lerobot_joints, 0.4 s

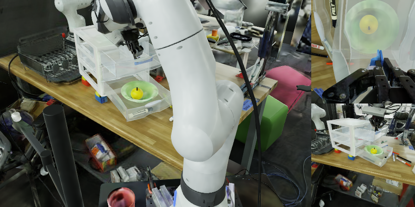R joints 55 27 -43 -104 6 134 75, 662 156 266, 20 -17 -96, 88 47 10, 6. Camera -531 169 793, 84 -7 -54, -8 -100 0
{"j1.pos": 55.5, "j2.pos": 27.5, "j3.pos": -43.1, "j4.pos": -104.4, "j5.pos": 6.0, "j6.pos": 134.5, "j7.pos": 74.6, "grip.pos": 8}

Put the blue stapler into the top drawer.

{"j1.pos": 55.1, "j2.pos": 28.4, "j3.pos": -42.9, "j4.pos": -104.0, "j5.pos": 6.3, "j6.pos": 136.3, "j7.pos": 74.6, "grip.pos": 0}
